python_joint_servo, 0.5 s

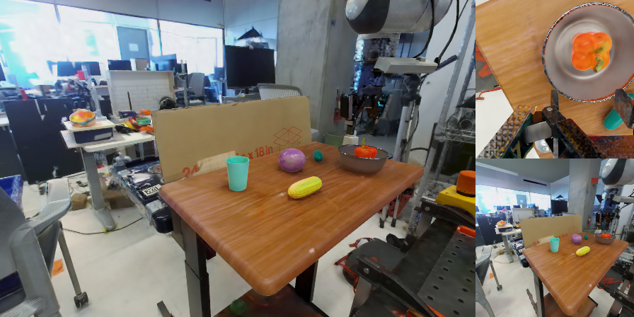R joints 3 22 -22 -120 13 140 -10, 556 -188 94, 1 0 -100, 29 96 1, 60. Camera 243 435 238, 77 -55 -34, -58 -81 0
arm.servo_j([0.044, 0.384, -0.379, -2.090, 0.219, 2.451, -0.183])
arm.gripper.move(0.060)

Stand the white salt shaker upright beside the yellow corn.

arm.servo_j([-0.081, 0.577, -0.358, -1.736, 0.230, 2.266, -0.326])
arm.gripper.move(0.072)
